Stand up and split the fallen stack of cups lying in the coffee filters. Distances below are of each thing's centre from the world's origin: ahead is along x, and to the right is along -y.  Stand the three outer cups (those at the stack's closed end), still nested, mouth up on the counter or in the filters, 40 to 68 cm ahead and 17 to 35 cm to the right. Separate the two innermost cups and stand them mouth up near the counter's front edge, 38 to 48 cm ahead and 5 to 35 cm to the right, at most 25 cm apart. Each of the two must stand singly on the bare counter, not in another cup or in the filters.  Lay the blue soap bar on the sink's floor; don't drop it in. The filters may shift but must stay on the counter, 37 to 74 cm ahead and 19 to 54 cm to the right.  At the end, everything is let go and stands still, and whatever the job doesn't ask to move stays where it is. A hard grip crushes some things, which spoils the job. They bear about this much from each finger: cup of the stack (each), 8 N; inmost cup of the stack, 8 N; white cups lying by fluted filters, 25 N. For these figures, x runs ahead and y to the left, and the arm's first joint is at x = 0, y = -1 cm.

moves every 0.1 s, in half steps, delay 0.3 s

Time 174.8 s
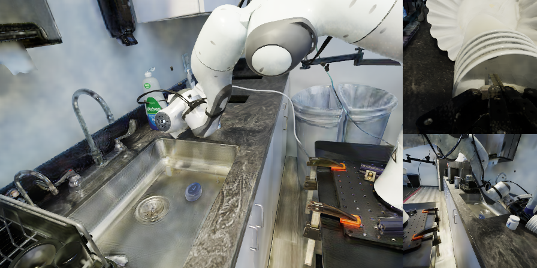C527 R488599489531536588595499468000e540505368

R480556478
R478556474
R481558471
R484556474
R485556472
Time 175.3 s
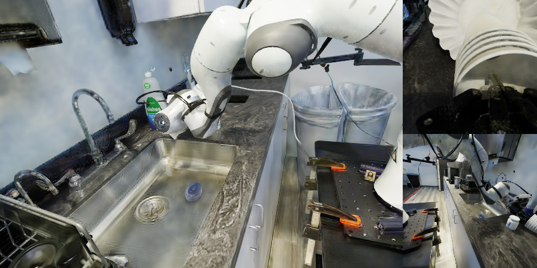C527 R487600488530536588595499468000e539506367

R485556469
R486556474
R488556475
R491556480
R494556483
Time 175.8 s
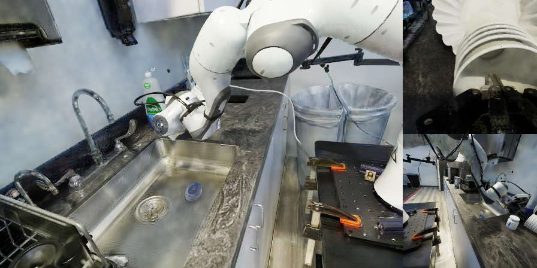C527 R485600486530535589595499468000e539506366

R494556483
R495556485
R495554485
R495554485
R492558479
R491562475
R491564469
R491566469
R491566472
R492566476494500503500
R495566479494500503500
